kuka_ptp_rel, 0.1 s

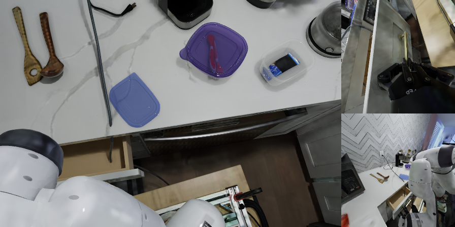R joints 37 38 40 -134 -64 98 59, 197 282 -150, 53 -61 -60, -71 7 -70, 13. Camera 136 -28 763, 26 -7 -96, -26 -96 0

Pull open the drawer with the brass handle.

PTP_REL {A1 0.86, A2 0.32, A3 0.33, A4 0.16, A5 0.76, A6 -0.29, A7 0.68}
GRIP(0.0)
